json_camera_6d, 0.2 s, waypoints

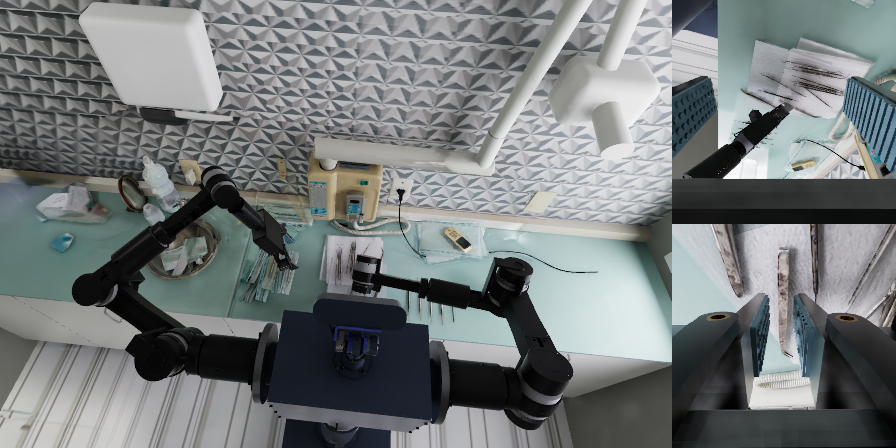R 146 192 1402, 21 2 98, -92 -33 21, 16. L -132 96 1147, 35 46 82, -19 -82 54, 83. Camera 1298, 2 -56 -83
{"right": {"position": [0.146, 0.192, 1.402], "rotation": [-0.328, 0.944, 0.047, -0.921, -0.330, 0.206], "gripper": 0.016}, "left": {"position": [-0.132, 0.096, 1.147], "rotation": [-0.917, 0.344, 0.202, -0.188, -0.820, 0.541], "gripper": 0.083}}

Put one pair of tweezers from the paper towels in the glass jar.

{"right": {"position": [0.147, 0.192, 1.404], "rotation": [-0.334, 0.941, 0.048, -0.918, -0.337, 0.211], "gripper": 0.016}, "left": {"position": [-0.132, 0.096, 1.147], "rotation": [-0.917, 0.344, 0.202, -0.189, -0.820, 0.541], "gripper": 0.084}}
